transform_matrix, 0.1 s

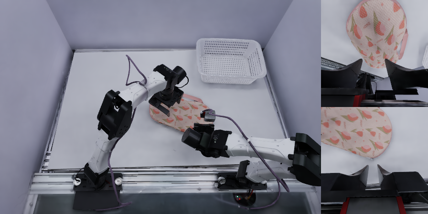R 173 -135 78, 70 -5 -71, -6 -100 1, 31. L 316 -15 96, 12 0 -99, 79 -60 9, 78. Camera -167 42 954, 49 0 -87, -1 -100 0
right matrix: 0.711 -0.062 0.700 0.173 -0.040 -0.998 -0.048 -0.135 0.702 0.006 -0.712 0.078; gripper: 0.031
left matrix: 0.599 0.793 0.116 0.316 0.798 -0.602 -0.003 -0.015 0.068 0.095 -0.993 0.096; gripper: 0.078

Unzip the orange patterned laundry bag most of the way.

right gripper: 0.029
left matrix: 0.599 0.792 0.118 0.315 0.798 -0.602 -0.006 -0.014 0.066 0.098 -0.993 0.097
